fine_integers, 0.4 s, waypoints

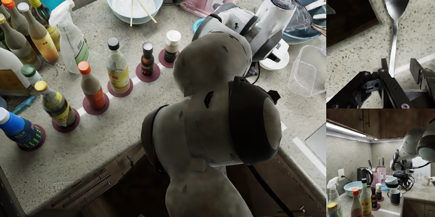R 630 -161 47, 0 -3 -100, 99 14 -1, 39. Camera 156 201 853, 37 -8 -92, -4 -100 7
62971,-16113,4679,20499,23573,-351,3945

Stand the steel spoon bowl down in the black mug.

62419,-15477,4950,20712,23645,-91,3990
